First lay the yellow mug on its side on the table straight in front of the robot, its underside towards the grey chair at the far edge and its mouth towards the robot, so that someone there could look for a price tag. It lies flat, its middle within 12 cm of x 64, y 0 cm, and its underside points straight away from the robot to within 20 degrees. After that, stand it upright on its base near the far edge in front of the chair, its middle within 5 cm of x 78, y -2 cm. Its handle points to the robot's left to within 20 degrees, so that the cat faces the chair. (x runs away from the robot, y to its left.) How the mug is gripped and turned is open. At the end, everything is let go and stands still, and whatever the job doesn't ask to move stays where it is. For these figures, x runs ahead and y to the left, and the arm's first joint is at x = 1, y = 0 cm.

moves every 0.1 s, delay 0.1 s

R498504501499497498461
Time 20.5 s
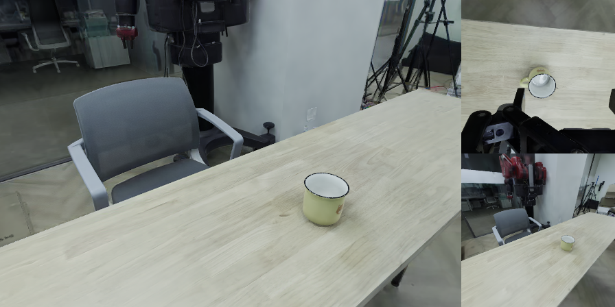C530 R581513352488599500425491435085e633418244

R496508501498493497461
R490519503496486493464
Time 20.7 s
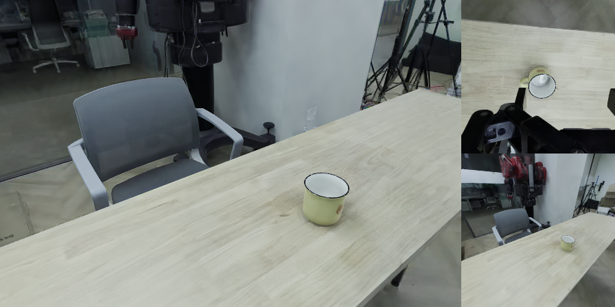C530 R581514352488599500425491434077e633418245

R485528506495480490474
R481536509496478488483
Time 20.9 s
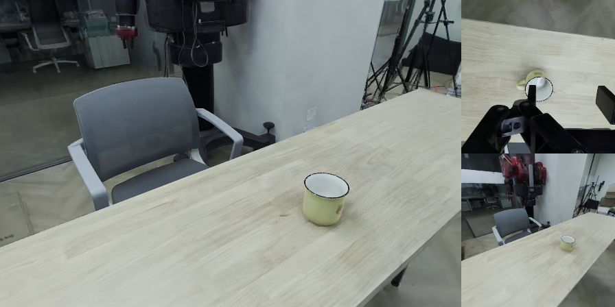C530 R580515351489599498428491432063e632418246

R479540513496478487493
R481537515497481489500
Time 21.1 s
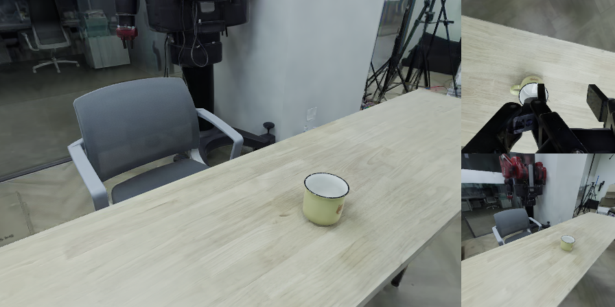C530 R576522351496600494436493423046e628417252

R480537517499482490500
R480538518500482490500
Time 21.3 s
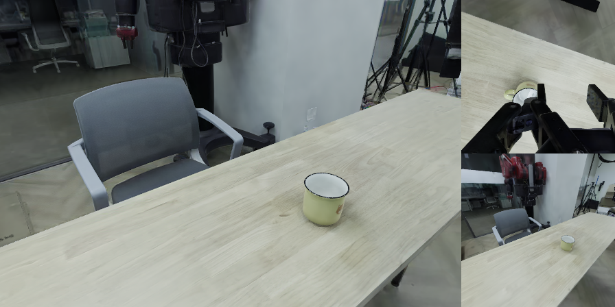C530 R573528351502600492443494418046e623417258

R481535517500483491500
R479536517501482490500
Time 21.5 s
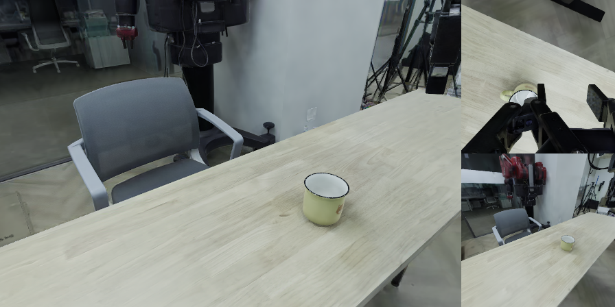C530 R571534352507599491450496414046e619418263

R478538518501482490500
R479535517501483490500
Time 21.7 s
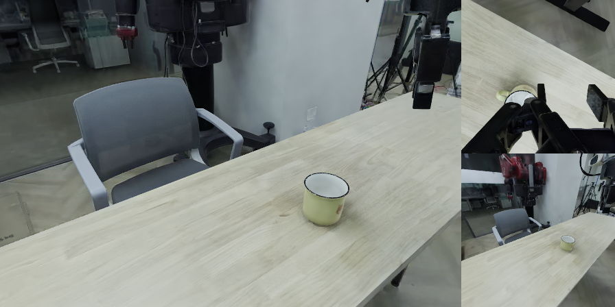C530 R568539353512599492457498410046e614418267

R478537517502483490500
R478539518502482490500
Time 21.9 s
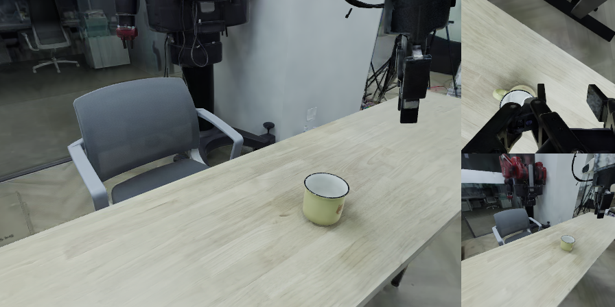C530 R565545354518598493464500407046e609420271

R479536517502484491500
R478538517503483490500
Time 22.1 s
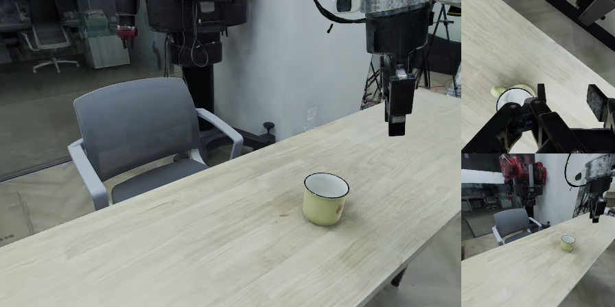C530 R562550355523597496472502404046e605422275

R477539518504483489500
R477537517504485490500
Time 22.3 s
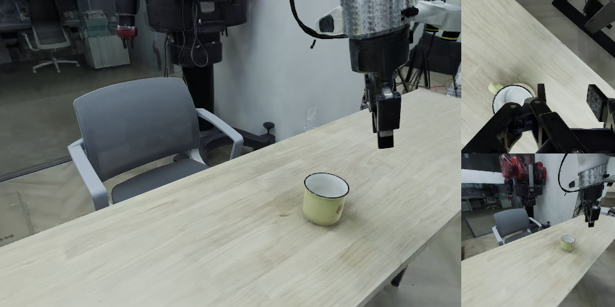C530 R560555356526596497478504403046e601423278

R476539517504486489500
R475540517505486488500
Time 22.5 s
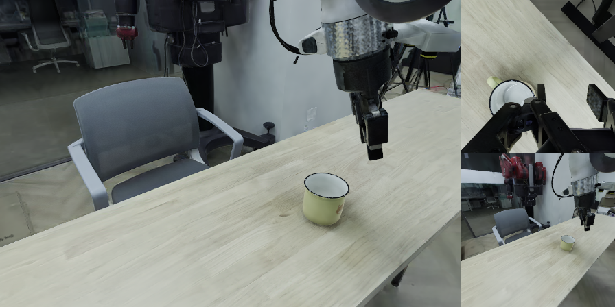C530 R557560357532595501487506401046e596426281

R476537517505487489500
R475537517506488489500
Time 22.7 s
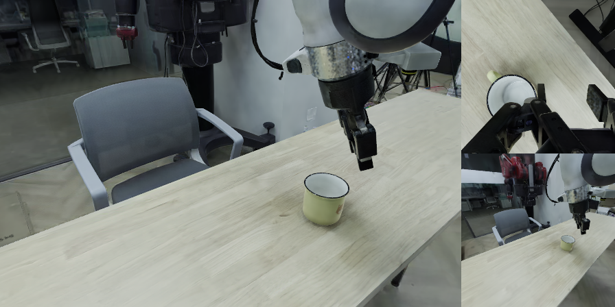C530 R555566358537593505495507400046e591429284

R477535516506489489500
R479531516507490490500
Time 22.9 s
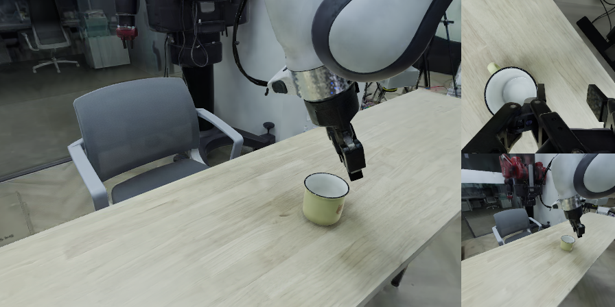C530 R551572360542590510504509401046e584434288

R483525514506492491500
R487519514506492491500
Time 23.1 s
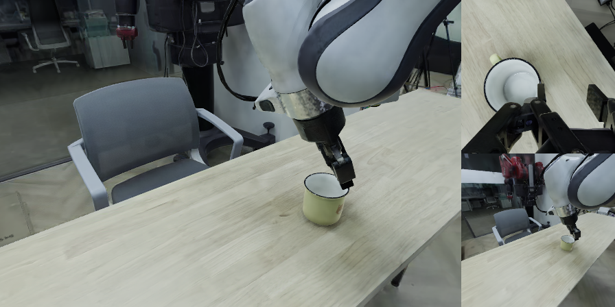C530 R548577360546588515510511401046e580438289

R490514513506493491500
R492511513506494491500
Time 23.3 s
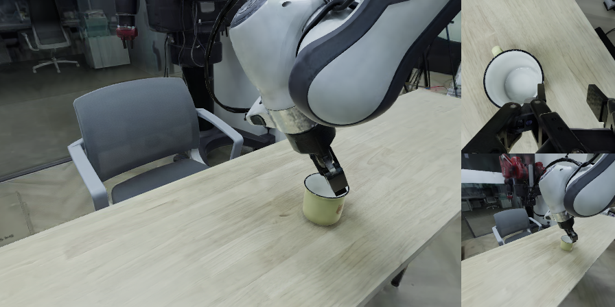C530 R546581361548586518515512402046e576441290

R494508511506495491500
R495506510505495491500
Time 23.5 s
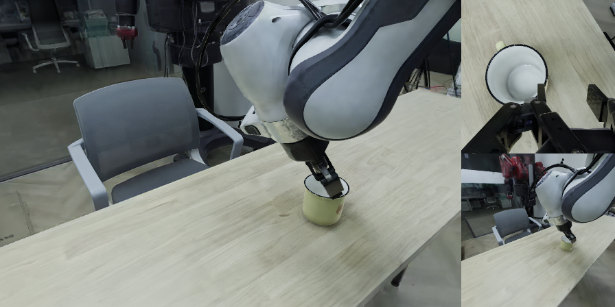C530 R545583362550584522520513403046e574443290

R497504510505497492500
R497504510505496492500
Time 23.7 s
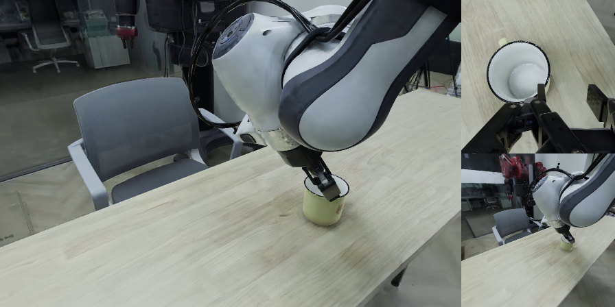C530 R544584362552582524523514404046e572445290

R497504510506496491500
R498503509506496492500
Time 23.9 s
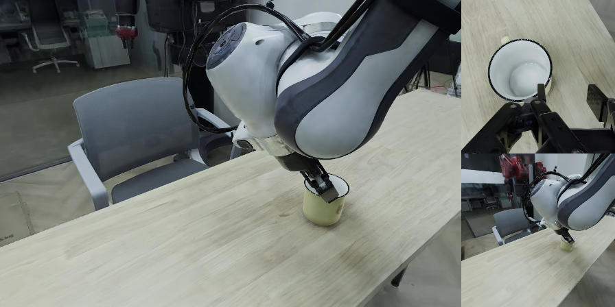C530 R543585362553581526525514404046e570446290

R498501508505498494500
R499499507504499495500
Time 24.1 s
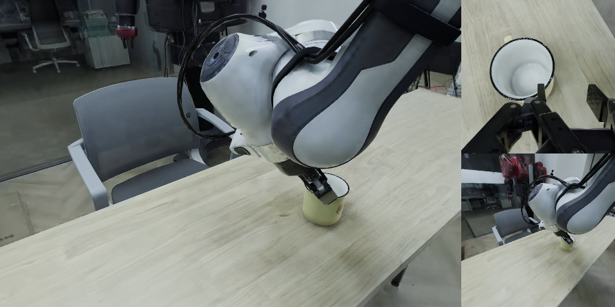C530 R543586363555578529528515405046e568448290

R501497508504500497500
R501495508503501497500
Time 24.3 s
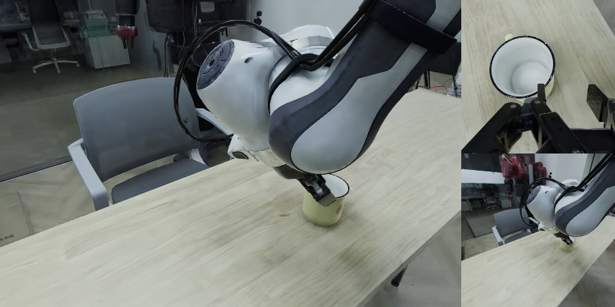C530 R542587363556577530529515406046e568449290

R502495507503501498500
R500497505503501498500
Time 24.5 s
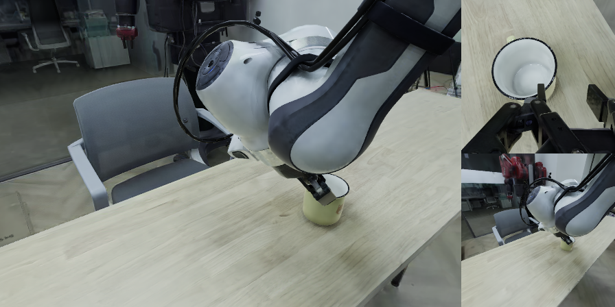C530 R543586364557577530529515406046e567449290

R500499502
hold
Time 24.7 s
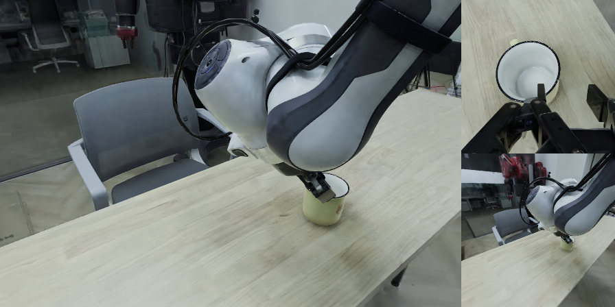C530 R543586365557576531529517406046e567449290

hold
hold
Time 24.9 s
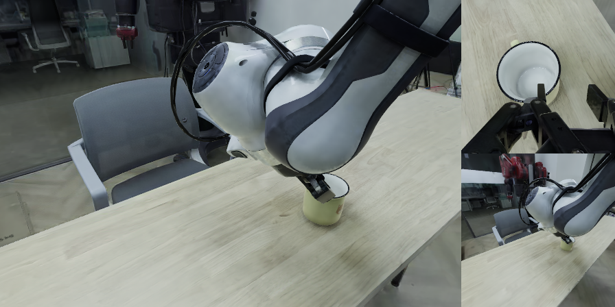C530 R543586365558575532529517406046e567449290

hold
hold
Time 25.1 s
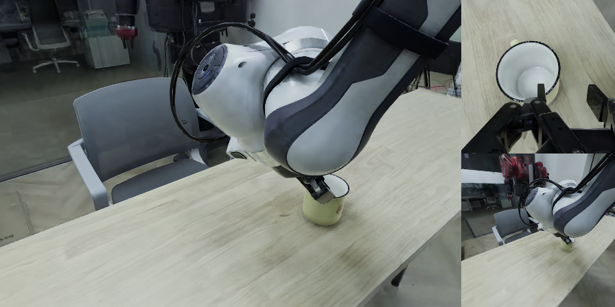C530 R543586365558575532529517406046e566450290

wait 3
R506507504
R513514508
R520523512
R523529514
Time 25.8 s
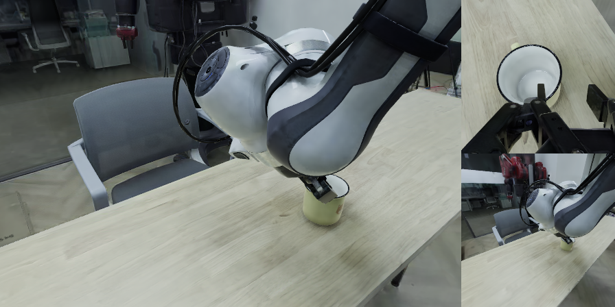C530 R545587366559574532529517406046e566450290

R521531514
R515525510499500503500
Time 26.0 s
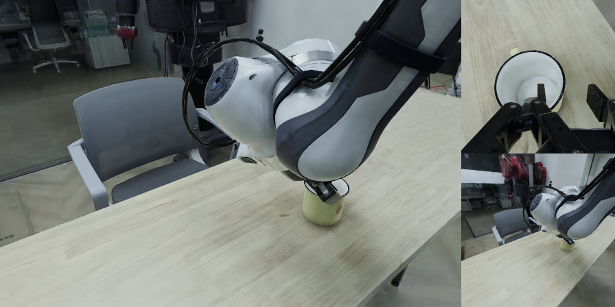C530 R549590368560573532529517406046e566452292

R511522507499499503500
R507518505499499504500
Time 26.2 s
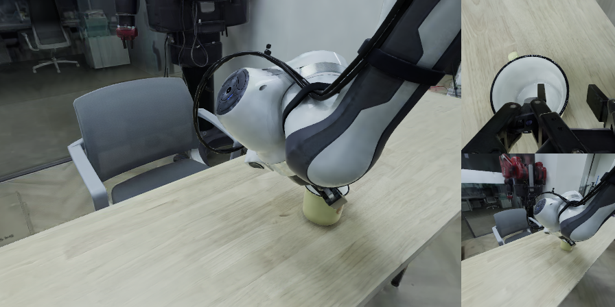C530 R552594370560573531529517406046e565454294

R505517505499499504500
R505516504499500504500
